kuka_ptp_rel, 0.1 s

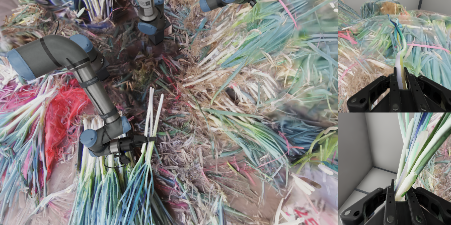R joints -99 -125 -91 -123 202 -88, 694 -263 419, 49 86 13, 31 -3 -95, 22. L joints -53 -88 -118 -22 132 -37, 406 631 522, 0 83 -56, 100 1 0, 21. Camera 779 -277 1342, -16 17 -97, 62 79 4

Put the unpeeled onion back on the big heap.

R: PTP_REL {A1 2.68, A2 0.19, A3 -0.67, A4 -1.14, A5 0.45, A6 -2.12}
R: GRIP(20.7)
L: GRIP(20.0)
